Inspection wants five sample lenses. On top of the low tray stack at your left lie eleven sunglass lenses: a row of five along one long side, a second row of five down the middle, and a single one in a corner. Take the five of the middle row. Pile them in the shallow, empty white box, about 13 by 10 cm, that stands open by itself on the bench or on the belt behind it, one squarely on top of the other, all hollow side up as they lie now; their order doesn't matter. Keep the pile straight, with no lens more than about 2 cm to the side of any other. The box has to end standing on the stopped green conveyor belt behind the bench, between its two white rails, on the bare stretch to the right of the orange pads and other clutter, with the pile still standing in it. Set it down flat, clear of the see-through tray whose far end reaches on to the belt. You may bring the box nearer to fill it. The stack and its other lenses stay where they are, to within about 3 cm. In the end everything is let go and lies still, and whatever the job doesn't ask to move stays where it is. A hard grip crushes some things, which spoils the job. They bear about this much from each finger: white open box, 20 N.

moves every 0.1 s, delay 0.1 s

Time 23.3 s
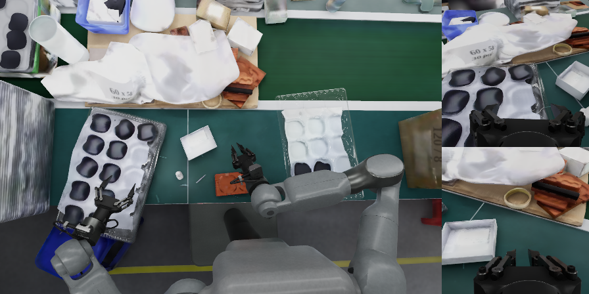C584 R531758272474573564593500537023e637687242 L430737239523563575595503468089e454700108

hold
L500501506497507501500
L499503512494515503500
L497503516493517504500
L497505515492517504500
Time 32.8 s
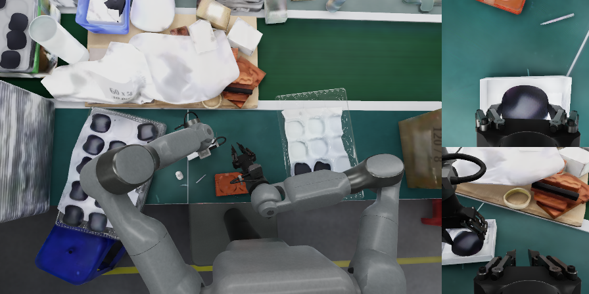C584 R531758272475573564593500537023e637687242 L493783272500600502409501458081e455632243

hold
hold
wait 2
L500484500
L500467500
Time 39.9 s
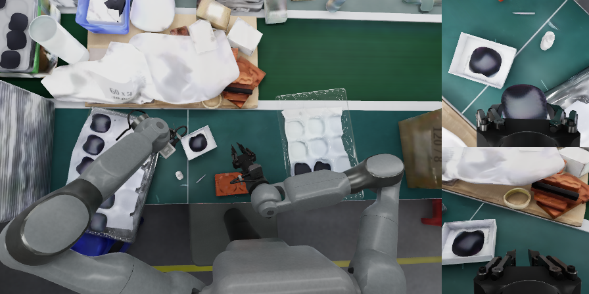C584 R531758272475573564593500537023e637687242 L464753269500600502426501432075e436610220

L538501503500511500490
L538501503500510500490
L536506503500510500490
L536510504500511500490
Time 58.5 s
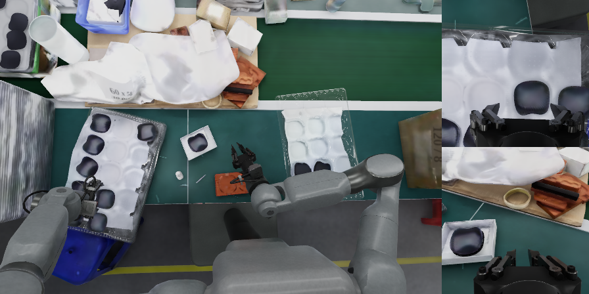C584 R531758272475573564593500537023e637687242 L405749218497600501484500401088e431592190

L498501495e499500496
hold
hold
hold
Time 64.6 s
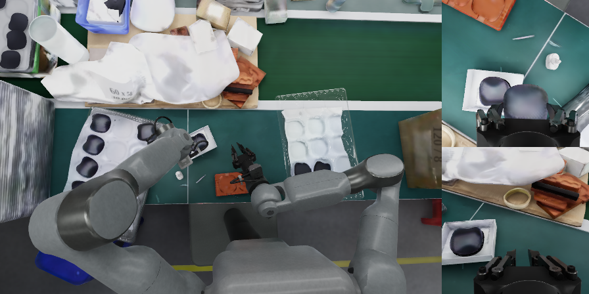C584 R531758272475573564593500537023e637687242 L479753263500600502415501448075e457599228

L529509519500509500490
L528509518500508500490
L522518516500504500490e505523517
L518527513e500531519
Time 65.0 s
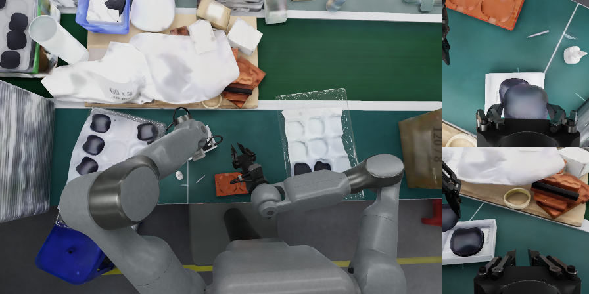C584 R531758272475573564593500537023e637687242 L490757270500600502409501457075e464603235

L513525508
L507525505
L503530504
L501530501e494529510
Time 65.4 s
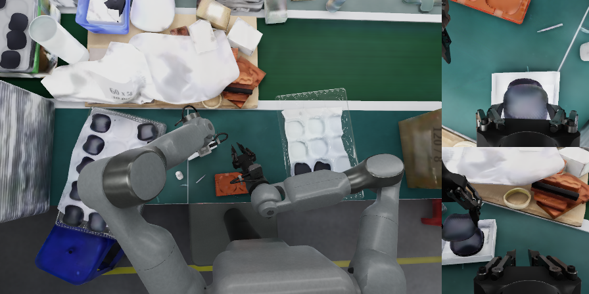C584 R531758272475573564593500537023e637687242 L494767273500600502409501458075e464613241

L500525501e491526507
L501517502
L502512502
L502506503501500500515
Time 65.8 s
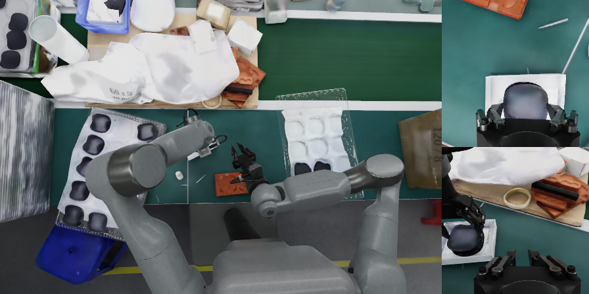C584 R531758272475573564593500537023e637687242 L493776273500600501409501458075e463622244

L502502502501500500515e496505500
L502501501501500500511e495503499
hold
hold
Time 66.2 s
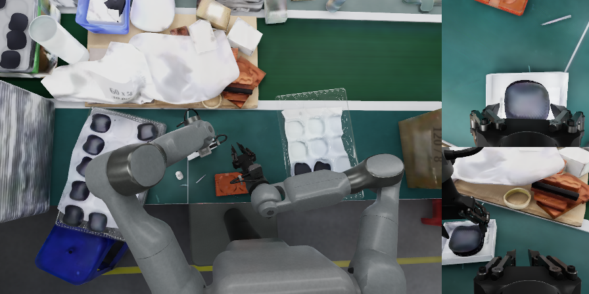C584 R531758272475573564593500537023e637687242 L494777274500600503409501458088e462623244

hold
hold
L500482501
L500463500
L500451501
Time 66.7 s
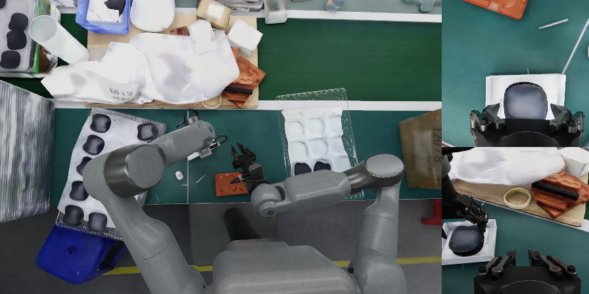C584 R531758272475573564593500537023e637687242 L493773273500600502409501458088e461620242

L498451498
L488457490
L480462484
L485479487
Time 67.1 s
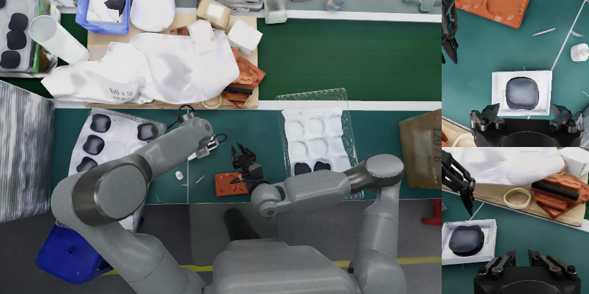C584 R531758272475573564593500537023e637687242 L491754271500600503409501458088e456607234

L496493496
hold
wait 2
L487499490500498500500
L476499481500496500500
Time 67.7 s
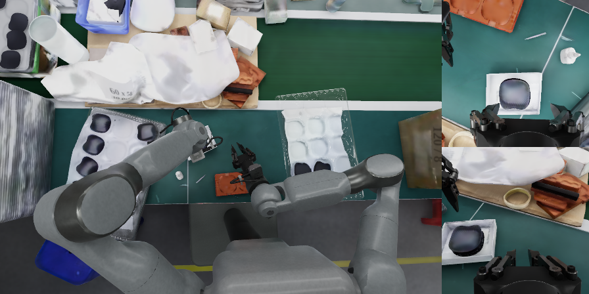C584 R531758272475573564593500537023e637687242 L488751268500600503410501457088e453603229

L472500477500496500500
L473500477500494500500
L473499477500491499500
L473499478500491499500
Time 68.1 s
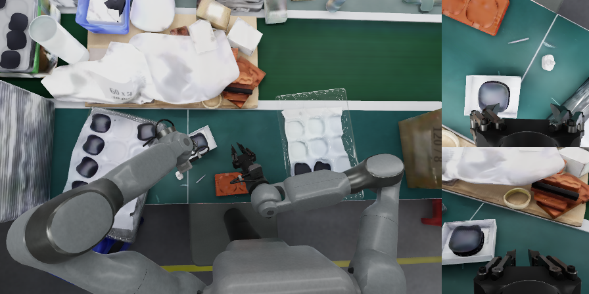C584 R531758272475573564593500537023e637687242 L477751259500600503413501451088e445601221

L473499478500491500500
L473500477500491500500
L474500478500491500500
L473499478500490500500
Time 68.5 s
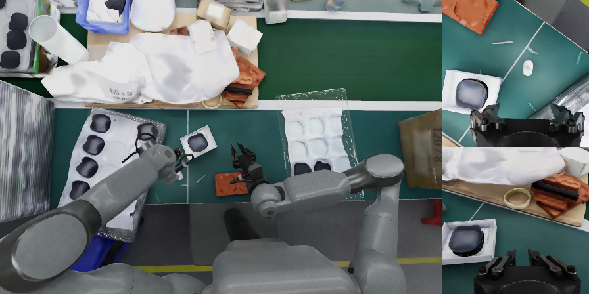C584 R531758272475573564593500537023e637687242 L466751249500600502420501440088e437600212

L472499478500491500500
L473499478500491500500
L473499479500490500500
L473499479500490500500
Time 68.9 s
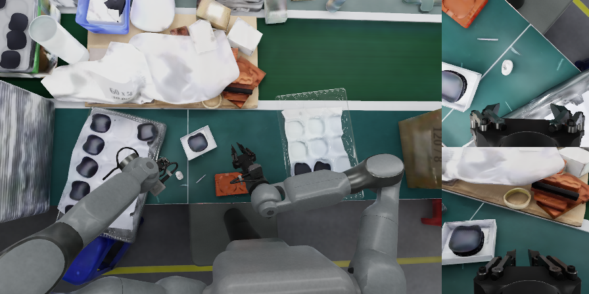C584 R531758272475573564593500537023e637687242 L455750240499600502429501430088e431598201

L473500479501491500500
L473500478501491500500
L472500477500490500500e498492480
L472499479500491500500e500492482
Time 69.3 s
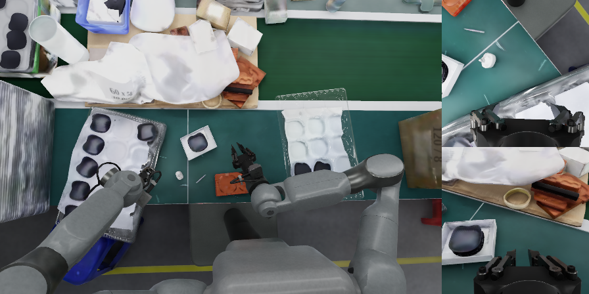C584 R531758272475573564593500537023e637687242 L444750231499600502439501421088e428596191

L472499478500491500500
L472499478500491500500
L472500478500491500500
L471499480500490500500
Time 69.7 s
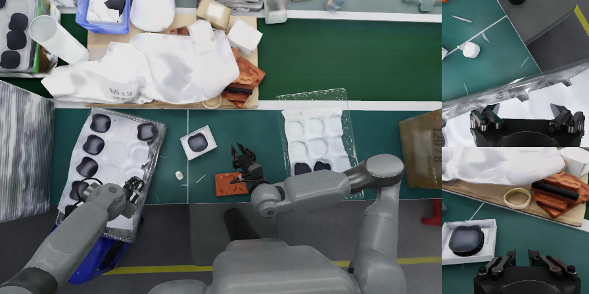C584 R531758272475573564593500537023e637687242 L434750221499600502450501414088e428593184

L470499479500490500500
L469499480501491501500
L469499479500491501500
L469499478500490501500
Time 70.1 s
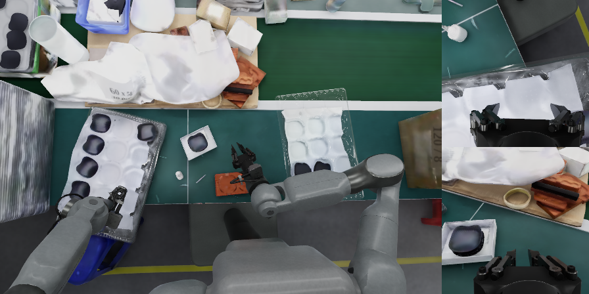C584 R531758272475573564593500537023e637687242 L423750212499600502461501408088e429591179

L469499480501490501500
L470499479500491500500
L469498479500492500500
L471498481500492501500
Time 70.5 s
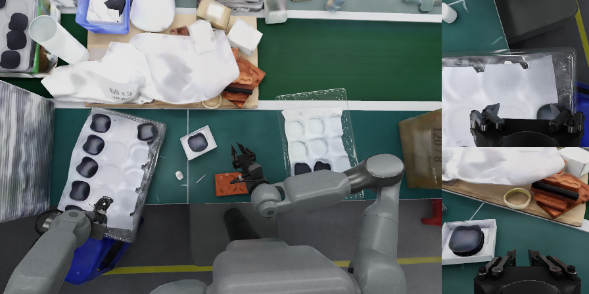C584 R531758272475573564593500537023e637687242 L412750203499600502474501404088e429590176

L480499488500495501500
L484499491
L485500491
L485500490
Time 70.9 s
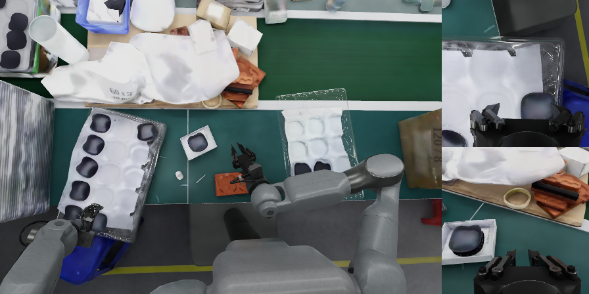C584 R531758272475573564593500537023e637687242 L405749197499600501479501402088e429590175

L488500493
L490500495
L492500496
L493500497
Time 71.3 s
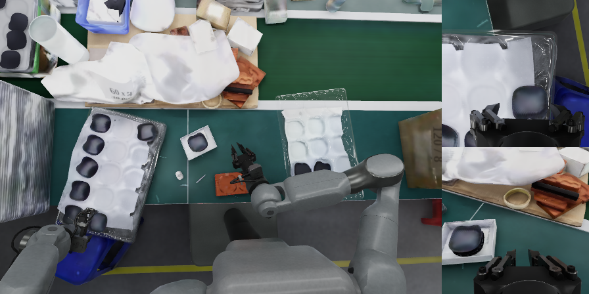C584 R531758272475573564593500537023e637687242 L401749194499600501479501402088e429590174

L494500497
L494500497
L494500497
L495500498
